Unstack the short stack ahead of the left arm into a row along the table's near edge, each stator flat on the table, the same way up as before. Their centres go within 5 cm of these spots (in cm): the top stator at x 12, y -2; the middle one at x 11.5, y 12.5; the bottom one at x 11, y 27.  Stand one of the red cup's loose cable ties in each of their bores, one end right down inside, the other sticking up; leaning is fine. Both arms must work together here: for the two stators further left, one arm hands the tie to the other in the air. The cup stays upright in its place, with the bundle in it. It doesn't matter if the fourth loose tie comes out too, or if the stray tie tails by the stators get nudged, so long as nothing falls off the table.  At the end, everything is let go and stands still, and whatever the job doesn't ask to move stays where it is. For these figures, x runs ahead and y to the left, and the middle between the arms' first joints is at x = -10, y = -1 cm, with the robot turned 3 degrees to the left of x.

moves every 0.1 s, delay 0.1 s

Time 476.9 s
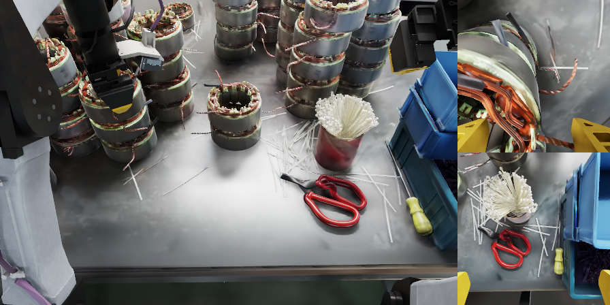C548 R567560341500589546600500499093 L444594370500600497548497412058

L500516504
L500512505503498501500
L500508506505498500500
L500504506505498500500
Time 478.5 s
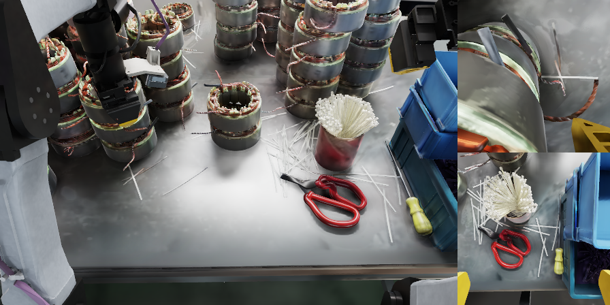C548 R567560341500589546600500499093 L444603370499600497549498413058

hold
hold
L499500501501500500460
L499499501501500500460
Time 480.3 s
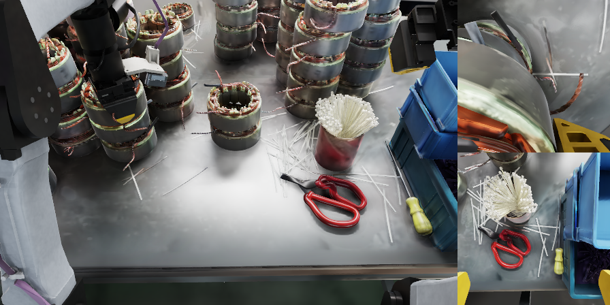C548 R567560341500589546600500499093 L445601368502600491550491414029

L496468510508500503490
L494471511509500503490
L494475510509500503490
L494475511509500503490
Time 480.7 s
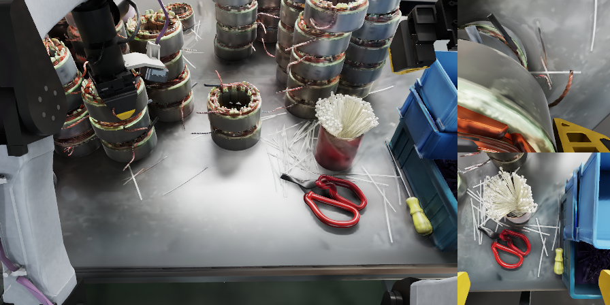C548 R567560341500589546600500499093 L446599368502599490549490414029

L494476512510500503490
L494476513510500503490
L494478513510500503490
L495481510508500502490
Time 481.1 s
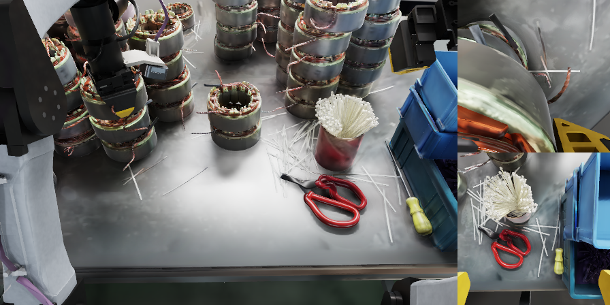C548 R567560341500589546600500499093 L446597368502600491549491413029

L495487507506500502490
L495492504504500502490
L495495502503499502490
L496495502503499502490
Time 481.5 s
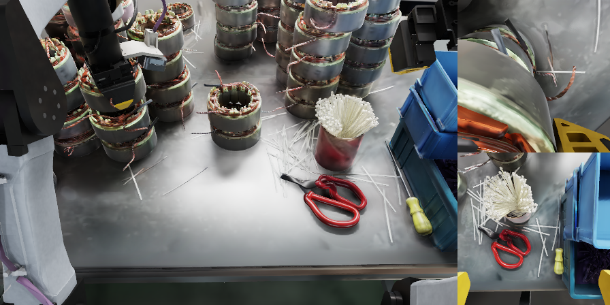C548 R567560341500589546600500499093 L445594370502600495549495413029

L498495502
L499495502
L499496502
L503496498502500500490
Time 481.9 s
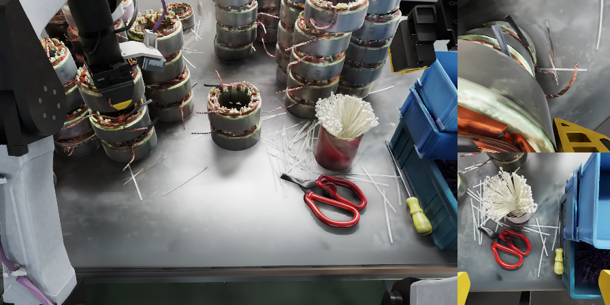C548 R567560341500589546600500499093 L445594370500600495549496413029

L508496494502501500490
L517496483502504500490
L528496473502506499490
L527495476502505499490
L530495474501506498490
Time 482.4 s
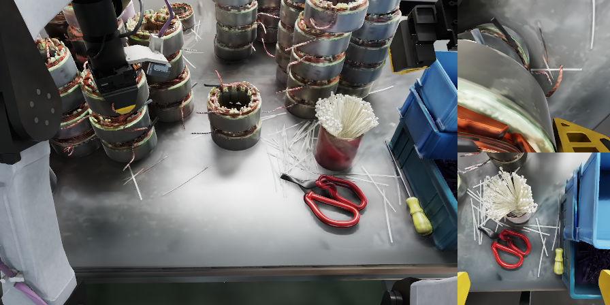C548 R567560341500589546600500499093 L448594366499600496545497411029

L530498474501505498490
L530503472501504498490
L533505469500504498490
L536506469500505498490
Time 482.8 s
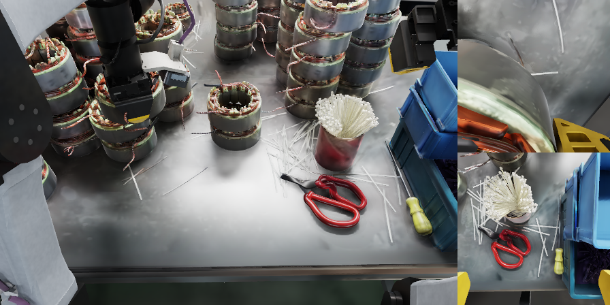C548 R567560341500589546600500499093 L457592357498600496537497407029

L535506473501505498490
L534510473501505498490
L533515473501504498490
L531518473500503498490
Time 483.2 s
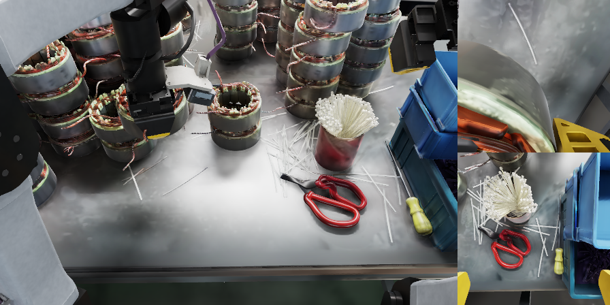C548 R567560341500589546600500499093 L468592347498600497528498404029

L531522474499503498490
L531525475500504498490
L530526477500503498490
L530528477500504498490
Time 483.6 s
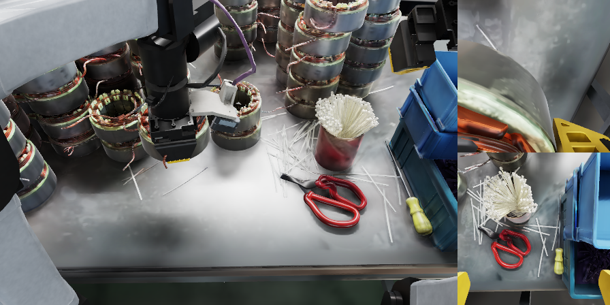C548 R567560341500589546600500499093 L477597337497600497520498402029

L531529477500504498490
L529530477500503498490
L530531476500503498490
L529531475500503498490
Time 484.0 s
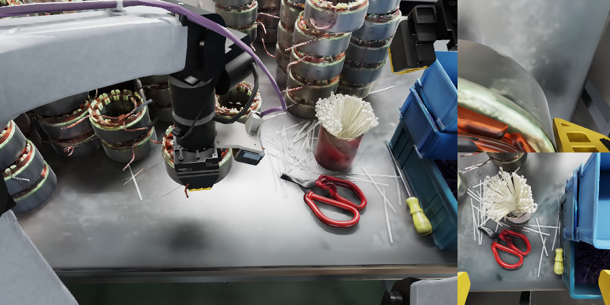C548 R567560341500589546600500499093 L486604329497600498511498401029

L528530476500503498490
L528531476499504498490
L528532476499504499490
L526534477499503499490
